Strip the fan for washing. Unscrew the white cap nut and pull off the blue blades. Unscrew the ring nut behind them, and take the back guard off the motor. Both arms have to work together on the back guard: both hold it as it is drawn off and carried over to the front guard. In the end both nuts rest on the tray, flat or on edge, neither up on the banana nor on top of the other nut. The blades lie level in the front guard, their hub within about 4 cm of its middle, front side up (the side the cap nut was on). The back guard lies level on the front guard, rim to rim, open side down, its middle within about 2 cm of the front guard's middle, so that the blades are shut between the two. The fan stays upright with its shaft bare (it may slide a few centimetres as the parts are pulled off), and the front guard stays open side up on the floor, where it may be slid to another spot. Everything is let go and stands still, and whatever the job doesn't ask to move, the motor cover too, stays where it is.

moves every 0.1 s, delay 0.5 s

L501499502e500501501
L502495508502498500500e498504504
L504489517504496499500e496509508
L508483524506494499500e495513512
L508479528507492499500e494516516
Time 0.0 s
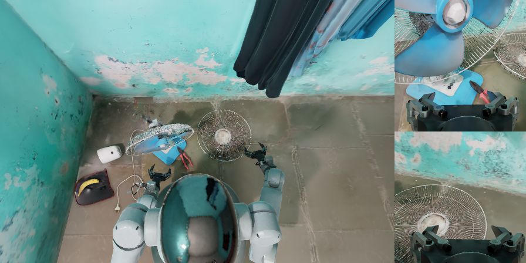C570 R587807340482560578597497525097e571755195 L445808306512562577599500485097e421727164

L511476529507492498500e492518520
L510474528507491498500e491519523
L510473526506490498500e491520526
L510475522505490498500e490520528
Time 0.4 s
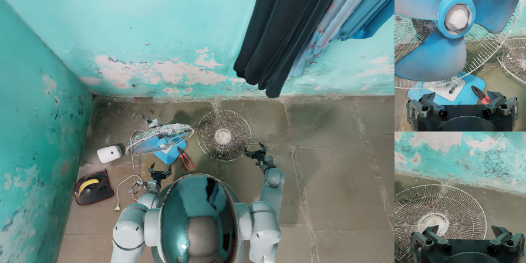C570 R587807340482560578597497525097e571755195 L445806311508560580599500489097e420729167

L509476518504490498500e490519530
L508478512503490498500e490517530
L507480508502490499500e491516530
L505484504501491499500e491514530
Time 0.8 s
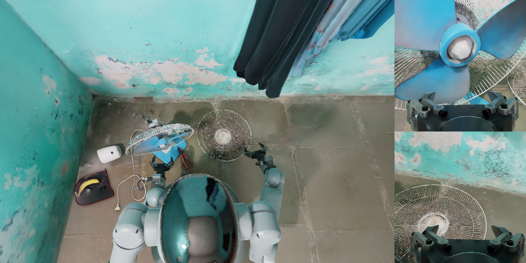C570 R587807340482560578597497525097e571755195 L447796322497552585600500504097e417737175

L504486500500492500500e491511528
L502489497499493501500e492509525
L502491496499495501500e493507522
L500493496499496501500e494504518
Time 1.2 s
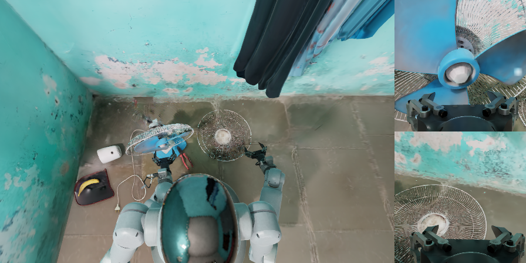C570 R587807340482560578597497525097e571755195 L448787328483548586598497520097e412744186

L500495496500497500500e496503513
L501496498500498500500e498502508
Le500501504
hold
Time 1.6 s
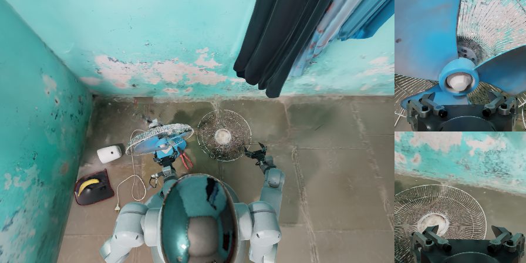C570 R587807340482560578597497525097e571755195 L449783328472549583595498532097e409749197

hold
hold
hold
R496510496499493496460 L500500500500500500460
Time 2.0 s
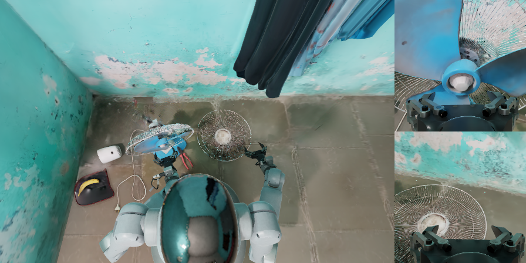C570 R587807340482560578597497525097e571755195 L448781326469549581593499536097e407750202

R493519491498486492460 L500500500500500500460
R495520489497484490460 L500500500500500500462
R498514492497484490460e539486500 L500500500500500500480e511501488
R498509494497483490472e540486503 L499500502500500500492e513502487
R498509494497483489485 L497501504
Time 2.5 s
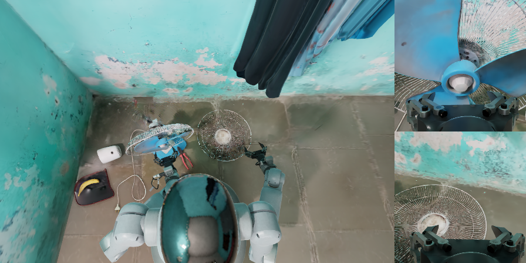C570 R586808339480560578596495529087e574754195 L449781326469549581593499536087e408750202

R498509494497484489500 L497499507
R497509494497484490500 L497499507
R497509495498483490500 L497499507e510503495
R497511495498483489500 L497499507e511503495
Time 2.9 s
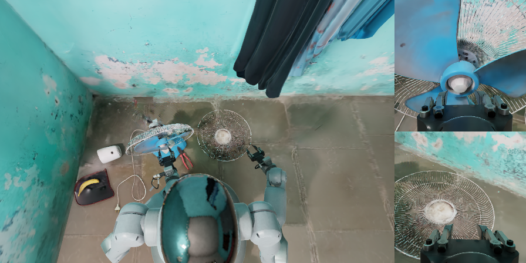C570 R584814336471565570585484550031e586750196 L449781326469549581593499536049e409750201

R497512494497484489500 L497500506
R495512494497484490500 L497500506
R495513494498484490500 L498499505
R495514494498484489500 L499499502
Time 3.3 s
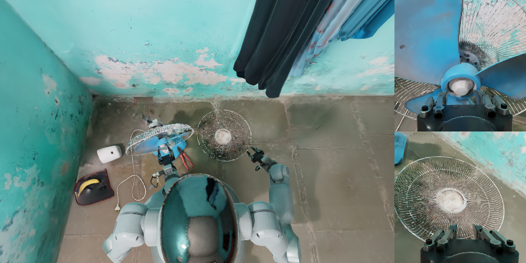C570 R583817334467571562570475567028e596746199 L448781329469549581593499536049e410751200

R494515493498484489500 L499499502
R494515494498484489500 L499499502e507501495
R494516493497484489500 L499499502e508501495
R493516494497483490500 L499499501
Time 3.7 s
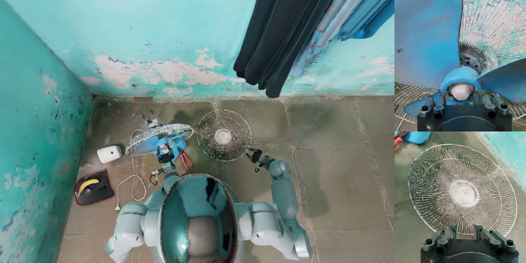C570 R582821332465578552548467581028e605742204 L447780331469550581593499536049e412752200

R494516494498483490500 L499499501
R495517493498484489500
R494516493497484489500
R493514495498485491500
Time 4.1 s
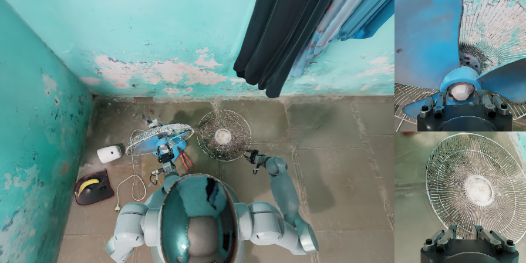C570 R580827329467584543523463590028e611740210 L447781331469550581593499536048e413752200

R496510497499491494500
R498509496498492495500
R498508497498491494500
R498508498499491494500
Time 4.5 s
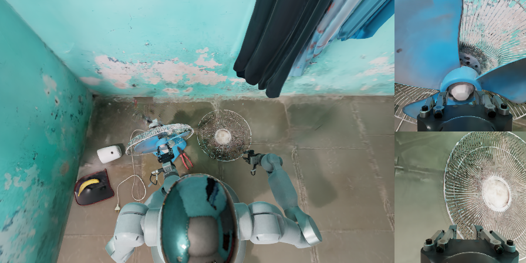C570 R577833327472590533495464593028e614738216 L447781331469550581593499536048e414752199

R498507497499494496500
R499507497499493495500
R500507498499490493500
R498507498498489493500
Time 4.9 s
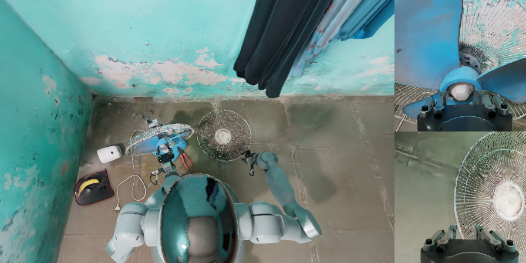C570 R576837326476593528477467592028e615739221 L447781331469550581593499536048e414752199

R499505499498494496500
R500502499
hold
hold
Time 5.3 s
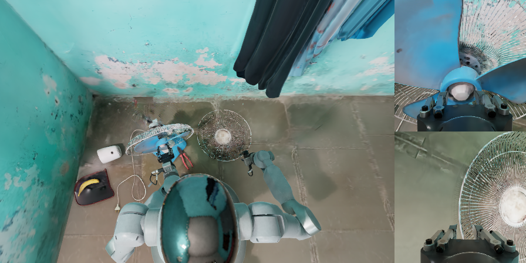C570 R575840326481595525465470589028e616739225 L447781331469550581593499536048e414752199

hold
hold
hold
hold
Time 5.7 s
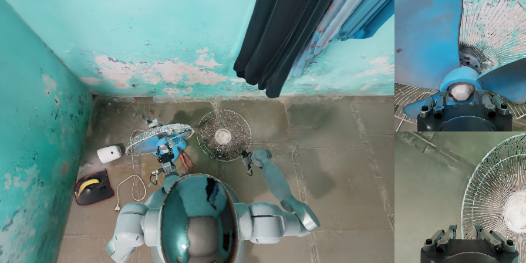C570 R575841325484596522457473586028e615740228 L447781331469550581593499536048e414752199

R500507501500499500500 L499499501500500500495
R500513502 L499499501500500500495
R500515502500498500500 L499499501500499500495
R499512502 L500499501500499500508
R500510502
R499505502
R499505502 L500499501502501497500
R499506503501499500500 L500499501503501493500
R499507502 L499499500503501492500
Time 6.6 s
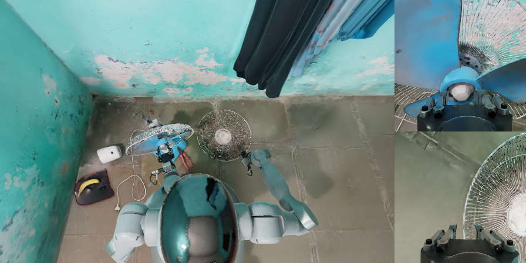C570 R575846326483596521455473585028e614741229 L447781331469550581593499537047e414752199

R500507502500499501500 L499498500503501492500
R499505502 L499498500502500494500
R500502501 L499498500504501491500
L500498501506501485500
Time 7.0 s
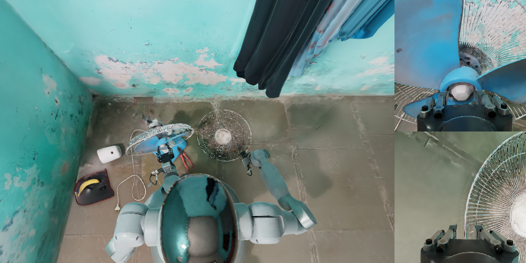C570 R575848326483596522454473585028e613742229 L447781331470550582593496536047e414751198

R499500502 L499498500506502483500
R499500502 L499497500507502483500
R499499502 L499497500507502483500
L499498501506502483500
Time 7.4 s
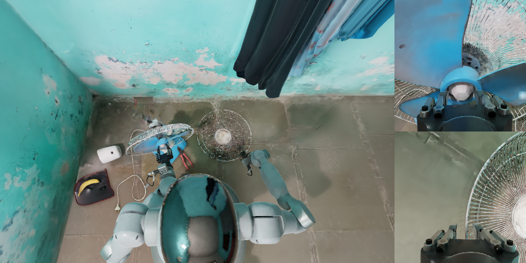C570 R575851326483596521453473584028e613742230 L447781331477549584592483535047e410748195

L499498501506502484500
L499498501507501484500
L498498500507501483500
L499498500507502483500
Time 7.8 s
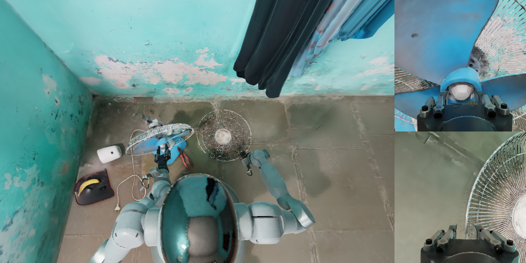C570 R575851327483596521453473584028e613742230 L447780331493543590584454529047e403740188

L499498500507502484500
L499499500506502484500
L499499500506502483500
L499498500507502483500
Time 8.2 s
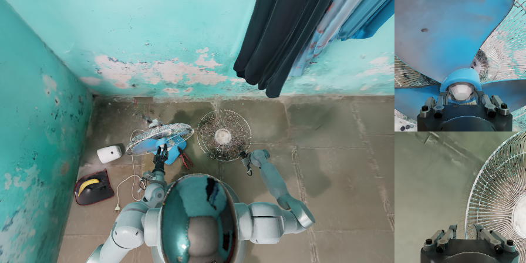C570 R575851327483596521453473584028e613742230 L448780331504536593572434522047e400735185

L498499500507501483500
L499499500507501483500
L499499501506501483500
L499499501506502483500
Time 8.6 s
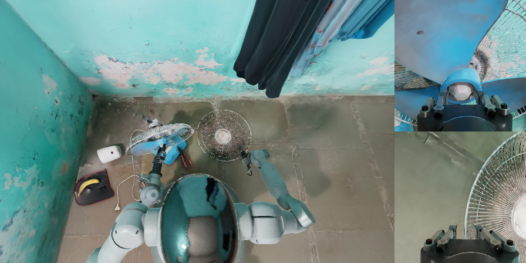C570 R575851327482596521453473584028e613742230 L448780331514524596553416513047e399732182

L499499501507502483500
L498499501507501483500
L498499501506501483500
L498498501506501483500
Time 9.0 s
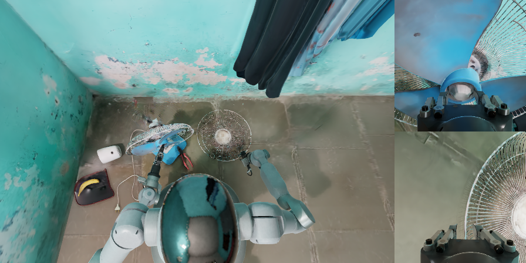C570 R575851327482596521453473584028e613742230 L448779331521507597527404501047e402734182

L498499502504500490500
L498499502502499497500
L498498502
L498499501
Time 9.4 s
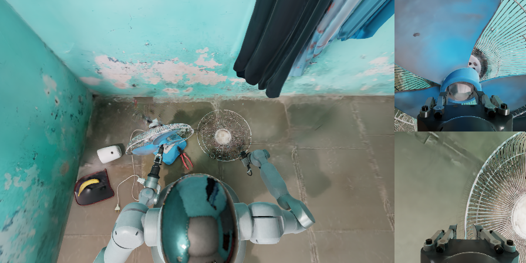C570 R575851327482596521453473584028e613742230 L448779331524494597505400492047e406738183

L498499501
L498498501
L498498501
L498499501
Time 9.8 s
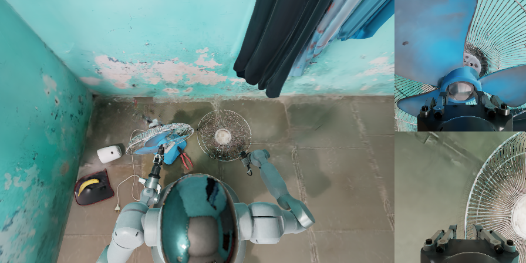C570 R575851327482596522453473584028e613742230 L448779331524486596494401487047e409741185

L498499501
L498498501
L498498501
L498499501
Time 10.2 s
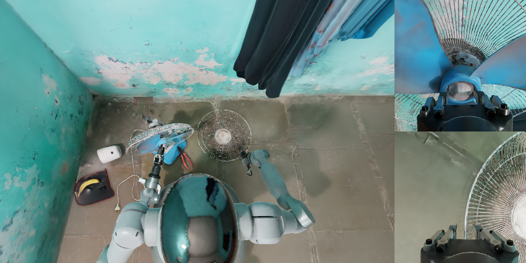C570 R575851327482596522453473584028e613742230 L448779331524486596494401487047e409741185

L498499501
L498498501
L498498501
L498499501
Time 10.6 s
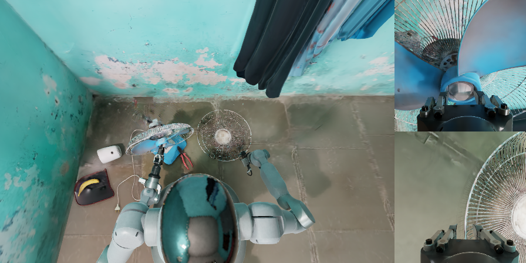C570 R575851327482596522453473584028e613742230 L448779331524486596494401487047e409741185

R500500500500500500495 L498499501500500500514
R500500500500500500495 L498498501
R500500500500500500490 L499498500500500499496
R500500500500500500490 L499498500
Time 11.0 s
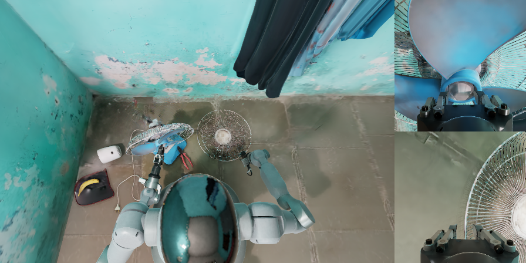C570 R575851327482596521453473584028e613742230 L448779331524486596494401487047e409741185

R500500500500500500490 L499498500
R500500500500500500491
R500500500500500500493
R500500500500500500495
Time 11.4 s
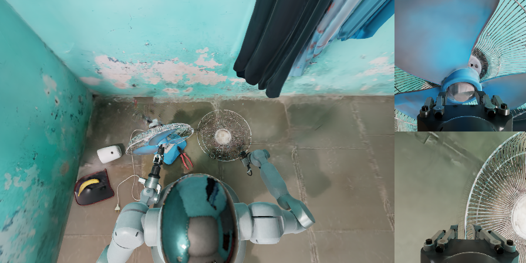C570 R575851327482596521453473584023e613742230 L448779331524486596494401488050e409741185

R500501499500500500495
R500501499500500500495
R500501499500500500495
R500501499500500499495
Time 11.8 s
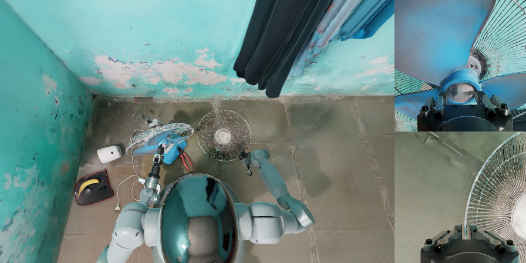C570 R575851327482596522453473584010e613742230 L448779331523486596493401488047e409741185

R500500499500500499505 L501500502501499500500
L501500504
R506501488 L501500503
R512501477 L501500502
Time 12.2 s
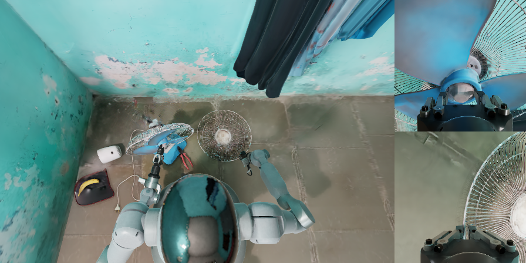C570 R575851327482596522453472584007e613742230 L448779331523486596493401488047e409741185

R516500473
R516499479
R513498484
R509499491
R508499493
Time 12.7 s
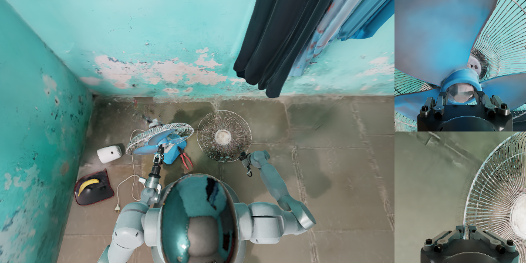C570 R576851324482596522453472584007e613741228 L448779332522486596493401487047e410742185

R507499493
R508499492
R507499493
R507499493
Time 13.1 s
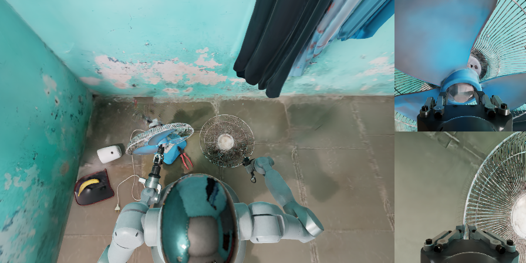C570 R580851316482596522453473584007e617737222 L448779332522486596493401487047e410742185

R507499494
R507499494
R505499496
R504500498
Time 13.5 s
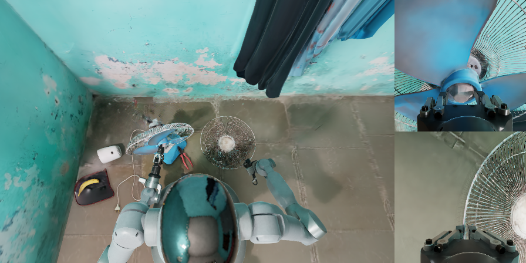C570 R582851313482596522453472584007e619735220 L448779332522486596493401487047e410742185

R503500500
R503499500
R503499500
R503500500
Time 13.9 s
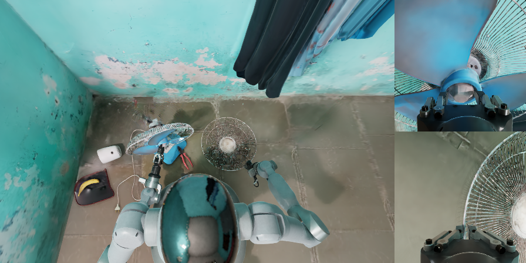C570 R583851310482596522453473584007e620733219 L448779332522486596493401487047e410742185

R502500501
R502500501
hold
hold
L501500502500500501495
L501500502500500501495
L501500501500500500495
L501500501500500500508
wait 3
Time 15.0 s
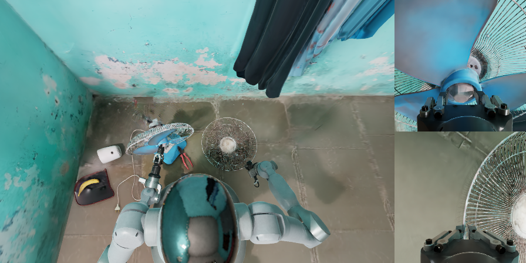C570 R584851310483596522453473584007e620733218 L448779332522486596493401487047e410742185

hold
hold
hold
hold
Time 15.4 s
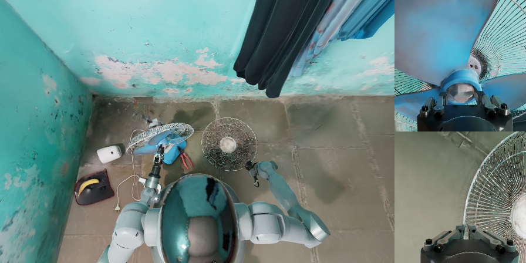C570 R584851310483596522453473584007e620733218 L448779332522486596493401487047e410742185

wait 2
L501501501500500500505
L500501501
L501502499
L502502497
L503502495
L503502493
L503502493
L503502493
L503502495
L502504498
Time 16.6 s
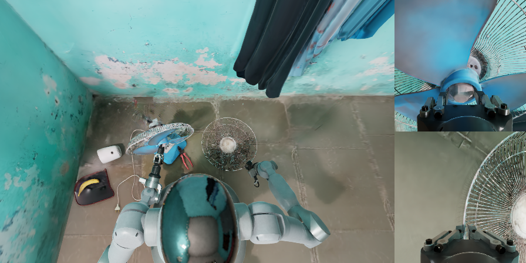C570 R584851310483596522453473584007e620733218 L448779331522485596493401487047e410742185

L502504498
L502504498
L502504498
L502504498
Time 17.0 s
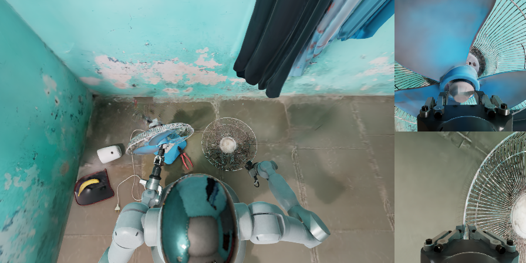C570 R584851310483596522453473584007e620733218 L449779330522485596493401486047e411741184

L501504498
L500503499
L500503499
L500502499
L500502499
hold
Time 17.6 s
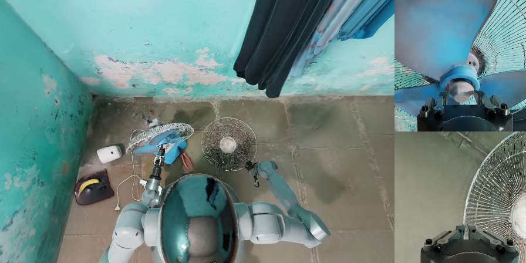C570 R584851310483596522453473584007e620733218 L449779329522485596493401486047e411741183

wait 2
R500500500500500500540 L491503490494499501500
R500500500500500500540 L482506479489499503500
R500492499500500501540 L476510479489499504500
R500485498500500501540 L476515485490499504500
R500483499500499500540 L478516488491500503500
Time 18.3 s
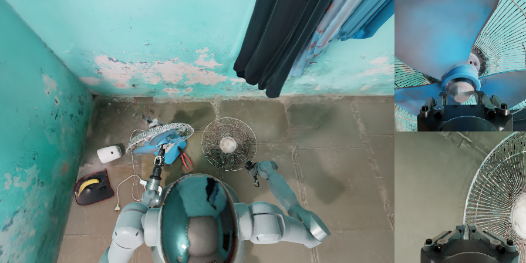C570 R584851310483596522453473584007e620732218 L449779329522485596493401487047e410740182

R491480501502498500530 L479518489491500503500
R483477503504497501515 L477521490491499504500
R479477502504496502500 L478521490491499504500
R474480505505495501500 L478520492492499503500
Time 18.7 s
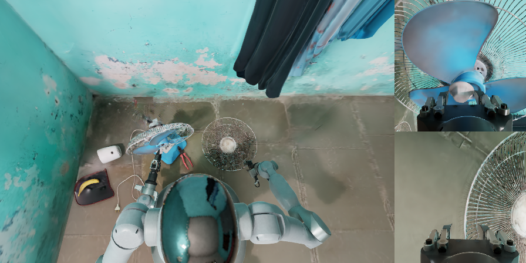C570 R585849310483596521454473584054e621731218 L442785322521501598497400502047e406732177

R468482506506495501500 L478520493492500503500
R462484505506494502500 L478522492492500504500
R470490502504496502500 L484514495495499503500
R470490503504496502500 L484514495494499502500
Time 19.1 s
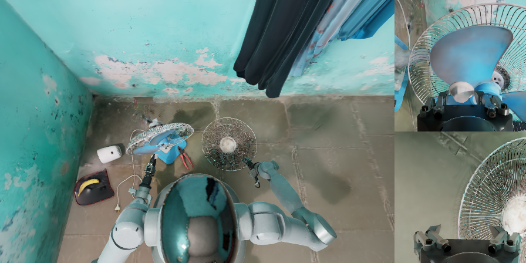C570 R582841310482596524451471582090e623728216 L434794316520516597501401516047e401725174

R466488504506494502500 L480518494493499502500
R460485505507494503500 L476520493492499503500
R471490502504496502500 L483515494494500502500
R470490501504496502500 L483513495495500502500
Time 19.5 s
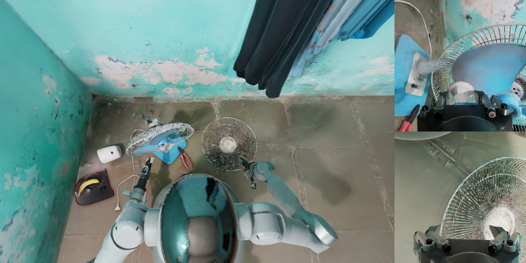C570 R570834312479593530446463576090e623727215 L425803312519529594506404528047e398722174

R466488504506495502500 L479518494493499502500
R459486504506494503500 L475520493492499503500
R470490503504495502500 L483513495495499502500
R470489503505495502500 L483513495494499501500
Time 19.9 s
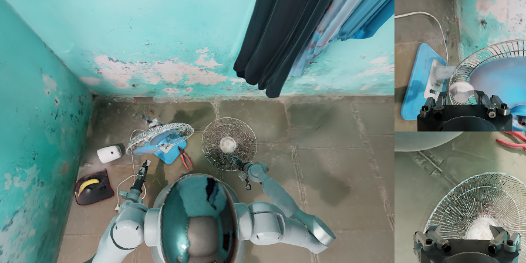C570 R560830314476590535442458569090e622729214 L419810309517538591507407537047e396720174

R466488504506495501500 L479517493492499502500
R459486503506494502500 L473517493492499503500
R469489502504495503500 L482512495495500501500
R471489502504495502500 L481512495495499501500
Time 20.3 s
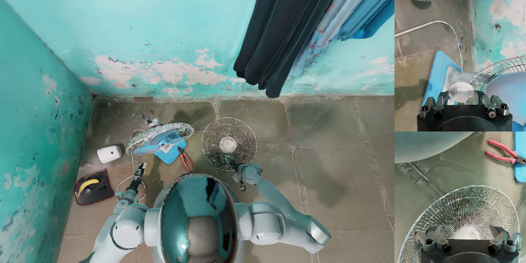C570 R548826315472587540438452562090e620732214 L411817306516547587509412546047e393718175

R467487503506495501500 L477515493492499502500
R459485502507494503500 L473516493492499502500
R469489501504495503500 L481510496495499501500
R471489502504495502500 L480511495494499501500
